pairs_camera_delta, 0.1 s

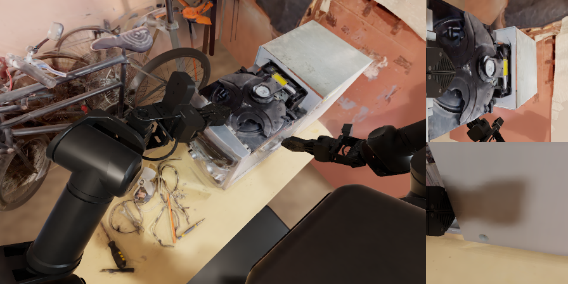R 293 3 844, -70 -15 70, 36 77 53, 0. L 33 -80 566, 67 -24 70, 59 74 -32, 0. Camera 816, 0 -42 -91

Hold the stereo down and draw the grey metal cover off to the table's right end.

R: position x=+4 y=-4 z=+1 rotation rx=+0.5 ry=+0.4 rz=+0.2 | L: position x=-9 y=+9 z=+14 rotation rx=-2.2 ry=-1.5 rz=-0.4
